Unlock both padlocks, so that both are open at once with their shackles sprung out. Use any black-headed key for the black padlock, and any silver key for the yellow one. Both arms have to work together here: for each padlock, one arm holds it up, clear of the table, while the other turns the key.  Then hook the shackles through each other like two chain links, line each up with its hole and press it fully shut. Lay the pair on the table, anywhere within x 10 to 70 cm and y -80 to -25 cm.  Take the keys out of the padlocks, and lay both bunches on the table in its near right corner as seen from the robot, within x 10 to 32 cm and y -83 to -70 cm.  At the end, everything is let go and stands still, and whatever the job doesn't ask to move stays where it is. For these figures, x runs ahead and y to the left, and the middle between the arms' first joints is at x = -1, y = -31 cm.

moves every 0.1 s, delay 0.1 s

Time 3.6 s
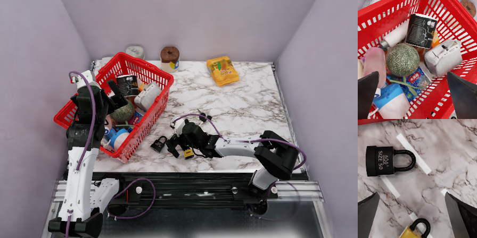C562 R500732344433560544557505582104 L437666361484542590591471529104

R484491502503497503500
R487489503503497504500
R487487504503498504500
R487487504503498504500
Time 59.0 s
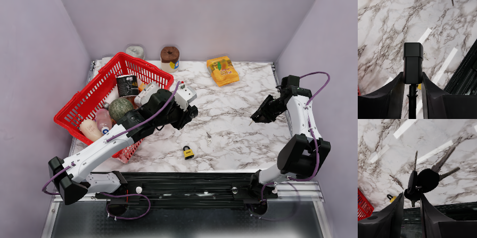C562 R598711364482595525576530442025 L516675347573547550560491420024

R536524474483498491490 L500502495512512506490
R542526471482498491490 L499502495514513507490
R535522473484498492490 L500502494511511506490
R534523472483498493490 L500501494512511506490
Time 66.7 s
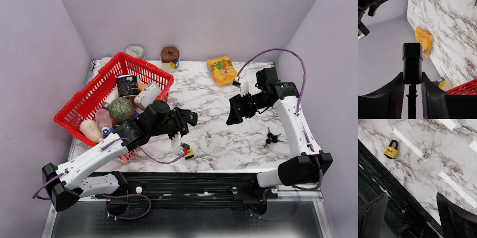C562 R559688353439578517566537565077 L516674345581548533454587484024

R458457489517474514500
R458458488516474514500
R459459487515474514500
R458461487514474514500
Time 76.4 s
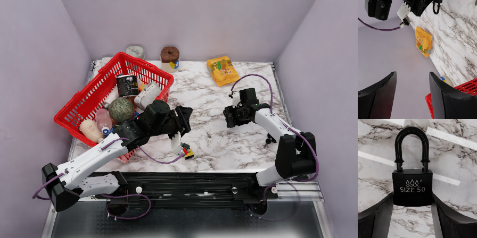C562 R574733369482590540594503534057 L516673346581548533454587484050

R510521503501504496490
R509519502500504496490
R510518500500504496490
R510519499499504496490
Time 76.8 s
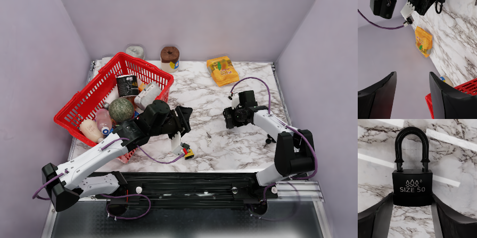C562 R574736370482589542594503534057 L516673346581548533454587484050

R510520498499504496490
R510520497499504496490
R510517497499504496490
R510513497499504496490
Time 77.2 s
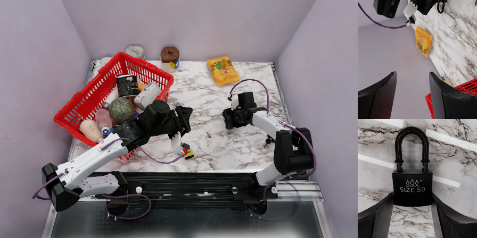C562 R574739370483589542594502534057 L516673346581548533454587484050

R510510498499504496490
R510510498499504496490
R510510497498504496490
R510510497498504496490
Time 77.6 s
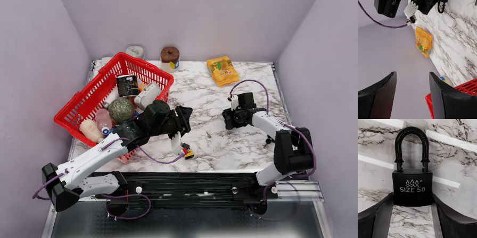C562 R575740371483589543594502534057 L516673346581548533454587484050

R509510497498503497490
R506507497499503498490
R504503498
R501501499
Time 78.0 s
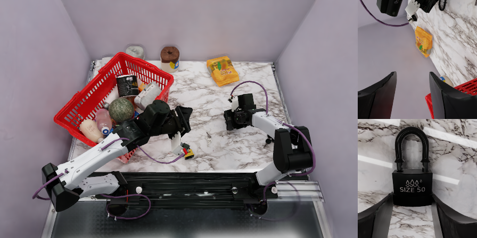C562 R577742370486590542595500531057 L516673346581548533454587484050

R501501498
R501501498
R501501498
R501501498499499499516
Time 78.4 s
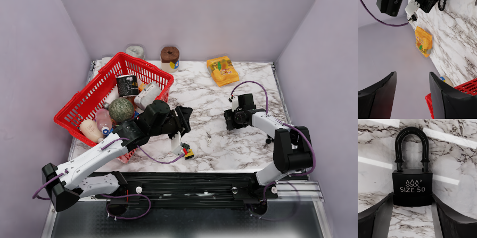C562 R577742370486590542595500530057 L516673346581548533454587484050

R501501498499499499516
R501501498499500499515
R500501498
R499500498
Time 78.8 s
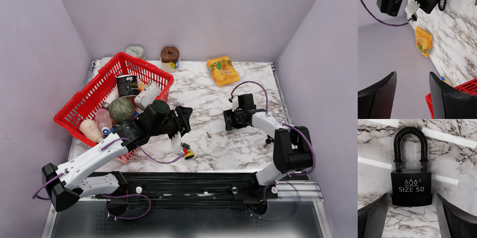C562 R577742370488590543595499530071 L516673346581548533454587484050

R499500498
R499500498
R499485498
R498470498
R498470499
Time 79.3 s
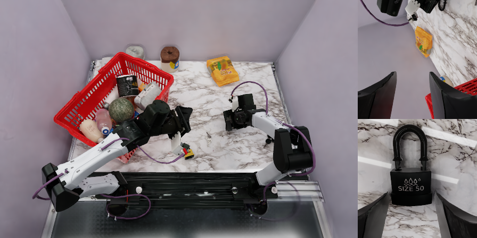C562 R577742369488591540595499530071 L516673346581548533454587484050

R487463498503499501500
R477463491504499501500
R477470488
R470477485504500501500 L491497509500496500500
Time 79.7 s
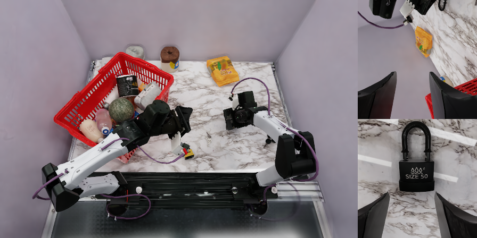C562 R573734366487590541595499532071 L516673346581548533454587484050

R469484484504502501500 L482494518500492500500
R464489480505503500500 L474491526500488500500
R461494474504503501500 L467488529500486500500
R464497472504504501500 L465484529500486500500
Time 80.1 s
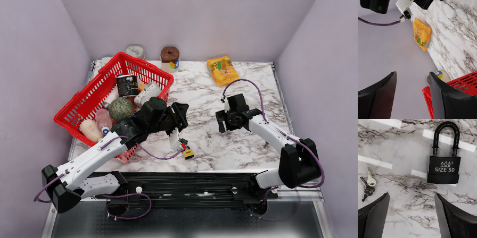C562 R563730362486589544594498534071 L511674351578549539455587480050

R466497474506505501500 L463480529501486500500
R478495485505506501500 L474479520501490499500
R477494486506506502500 L475479519501491499500
R475494486507507502500 L473481519501490500500
